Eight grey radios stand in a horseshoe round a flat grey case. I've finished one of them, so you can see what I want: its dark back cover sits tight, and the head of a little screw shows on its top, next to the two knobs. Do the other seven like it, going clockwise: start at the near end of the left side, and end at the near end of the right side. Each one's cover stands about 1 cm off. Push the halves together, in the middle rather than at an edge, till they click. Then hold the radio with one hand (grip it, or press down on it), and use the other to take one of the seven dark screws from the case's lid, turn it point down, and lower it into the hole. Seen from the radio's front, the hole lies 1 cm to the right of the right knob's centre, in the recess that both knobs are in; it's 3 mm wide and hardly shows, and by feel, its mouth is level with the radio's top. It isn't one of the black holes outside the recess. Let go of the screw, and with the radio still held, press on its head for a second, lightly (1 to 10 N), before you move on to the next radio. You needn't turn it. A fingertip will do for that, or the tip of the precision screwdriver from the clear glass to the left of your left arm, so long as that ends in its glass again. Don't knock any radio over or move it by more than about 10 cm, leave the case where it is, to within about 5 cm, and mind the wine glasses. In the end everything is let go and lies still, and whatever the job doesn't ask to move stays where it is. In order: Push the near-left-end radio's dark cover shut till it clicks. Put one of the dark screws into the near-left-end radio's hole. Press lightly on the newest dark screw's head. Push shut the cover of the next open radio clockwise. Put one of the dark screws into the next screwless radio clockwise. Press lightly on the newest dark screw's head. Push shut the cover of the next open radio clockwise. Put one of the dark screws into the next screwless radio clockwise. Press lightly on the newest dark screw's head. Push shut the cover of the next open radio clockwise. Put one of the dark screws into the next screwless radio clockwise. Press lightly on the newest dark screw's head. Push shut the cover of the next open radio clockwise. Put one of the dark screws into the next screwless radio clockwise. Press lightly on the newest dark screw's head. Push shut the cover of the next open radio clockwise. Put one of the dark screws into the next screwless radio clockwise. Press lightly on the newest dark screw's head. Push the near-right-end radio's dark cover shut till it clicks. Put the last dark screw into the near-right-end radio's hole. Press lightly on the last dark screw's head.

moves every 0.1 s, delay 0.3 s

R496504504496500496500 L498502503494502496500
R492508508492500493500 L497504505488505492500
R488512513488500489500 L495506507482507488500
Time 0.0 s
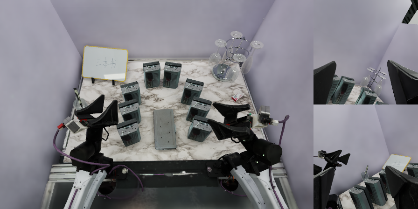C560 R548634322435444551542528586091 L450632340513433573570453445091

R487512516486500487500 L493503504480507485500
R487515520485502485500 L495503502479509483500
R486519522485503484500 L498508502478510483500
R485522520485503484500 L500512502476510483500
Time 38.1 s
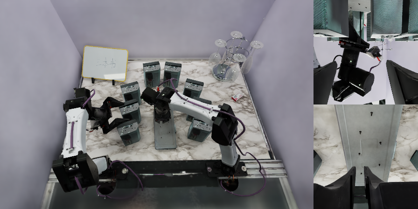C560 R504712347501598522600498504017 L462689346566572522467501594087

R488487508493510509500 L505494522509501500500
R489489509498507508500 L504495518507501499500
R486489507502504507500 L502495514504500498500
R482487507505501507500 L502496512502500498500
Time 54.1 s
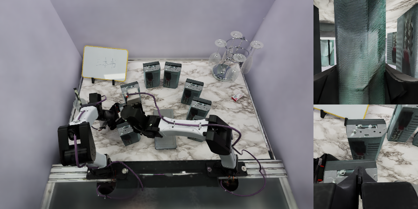C560 R466687362471525592595496531003 L462718357564573522466501594059

R500496499
R500496499
R500496499
R500496499
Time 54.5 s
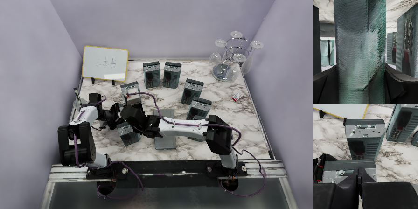C560 R466687362471525592595496531003 L462718357564573522466501594059

R500497499
R500497499
R499498500
R499500500
R499502500
R499503500
R499504500
R499505500
R499506500
R499507500
R500508500
R500510500
R500511500
R501513500
R501514499
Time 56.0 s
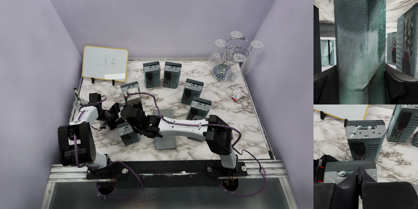C560 R466686362471524593595497531003 L462718357564573522466501594059

R501516499
R501514499
R501513500
R501513499
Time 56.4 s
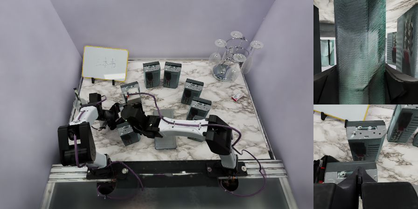C560 R466686362471524593595498530003 L462718357564573522466501594059

R501513499
R501512499
R500508500
R499505500
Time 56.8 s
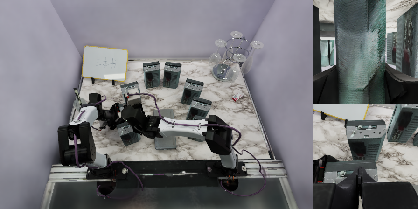C560 R466687362471524593595498530003 L462718357564573522466501594059

R499504500
R499504500
R499504500
R499504500
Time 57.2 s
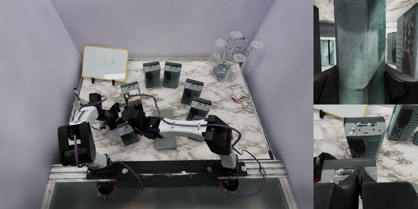C560 R466689362471524593595498530003 L462718357564573522466501594059

R499504500
R499504500
R499504500
R499504500
R500503500
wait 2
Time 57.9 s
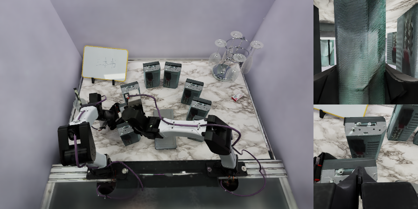C560 R466689362471524593595497530003 L462718357564573522466501594059

hold
R500500500
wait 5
R500501500500500500514
R500500500500500500512
R500499500500500500509
hold
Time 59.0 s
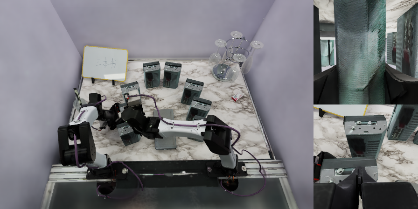C560 R466690362471525593595497531004 L462718357564573522466501594059

R499496500
R498493501
R498492501
R498492500
